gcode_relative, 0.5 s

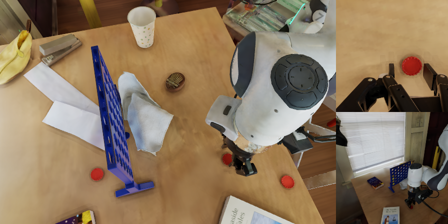R 498 79 25, 0 0 -100, 47 88 0, 47. Camera 714 81 587, -30 -32 -90, -73 68 -1

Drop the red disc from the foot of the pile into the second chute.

G91 G1 X-0.3 Y-0.6 Z-1.9 A0.0 B0.0 C0.0 S46.7
